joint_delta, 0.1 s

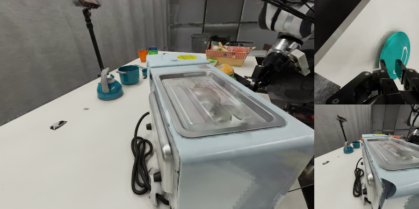R joints -11 39 -43 -136 79 113 -78, 318 -256 36, 41 50 -77, 49 59 64, 21. Camera 408 450 336, 40 -76 -51, -90 -44 -4

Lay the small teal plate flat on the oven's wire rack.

R498521509511513514490501
